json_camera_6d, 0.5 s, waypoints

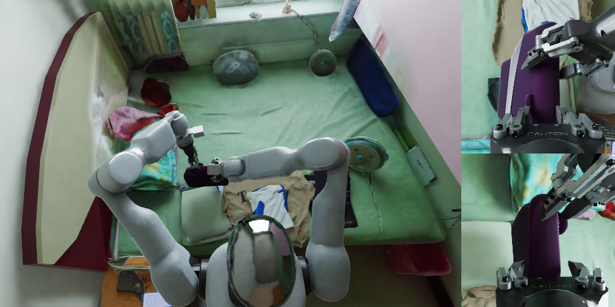R -93 83 1192, -38 6 92, 5 -99 9, 71. L -155 70 1155, 21 64 74, 19 72 -67, 40. Camera 1462, -2 -49 -87
{"right": {"position": [-0.093, 0.083, 1.192], "rotation": [-0.922, -0.081, -0.380, 0.052, -0.995, 0.086], "gripper": 0.071}, "left": {"position": [-0.155, 0.070, 1.155], "rotation": [0.961, -0.275, -0.030, 0.186, 0.721, -0.668], "gripper": 0.040}}

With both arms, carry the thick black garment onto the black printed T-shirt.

{"right": {"position": [-0.100, 0.082, 1.204], "rotation": [-0.922, -0.071, -0.379, 0.044, -0.996, 0.079], "gripper": 0.070}, "left": {"position": [-0.155, 0.070, 1.155], "rotation": [0.961, -0.276, -0.029, 0.187, 0.721, -0.667], "gripper": 0.000}}
